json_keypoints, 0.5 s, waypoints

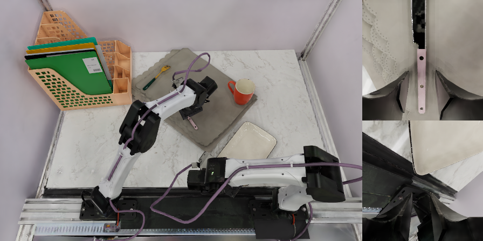R 72 -158 92, 36 -31 -88, 68 -56 47, 27. L 394 17 26, 41 27 -87, 51 -86 -3, 38. Camera -161 20 950, 49 2 -87, 0 -100 -2
{"right": {"points": [29.2, -120.4, 198.2, 55.9, -144.4, 81.3, 88.1, -170.7, 103.5]}, "left": {"points": [344.7, -15.2, 130.6, 408.6, -7.8, 25.1, 378.7, 42.4, 26.8]}}

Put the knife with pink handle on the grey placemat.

{"right": {"points": [29.2, -120.6, 198.3, 56.0, -144.5, 81.5, 88.0, -170.6, 103.5]}, "left": {"points": [345.5, -15.2, 114.9, 409.3, -8.2, 9.2, 379.3, 43.0, 11.2]}}
